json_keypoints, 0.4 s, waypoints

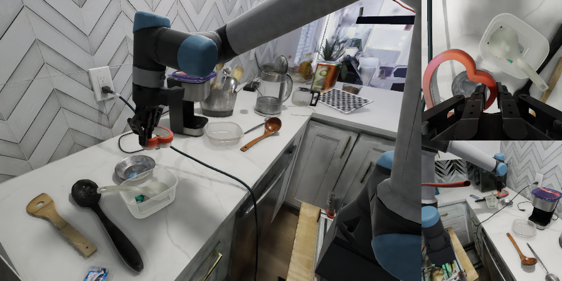R 578 215 178, 11 13 -98, -32 94 9, 14. Camera 143 507 472, 50 -70 -52, -80 -60 3
{"arm": {"points": [565.0, 199.1, 296.1, 583.9, 199.1, 176.4, 573.0, 231.5, 179.6]}}

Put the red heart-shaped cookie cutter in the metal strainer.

{"arm": {"points": [644.0, 240.2, 218.5, 660.3, 247.7, 99.4, 653.7, 266.8, 101.4]}}
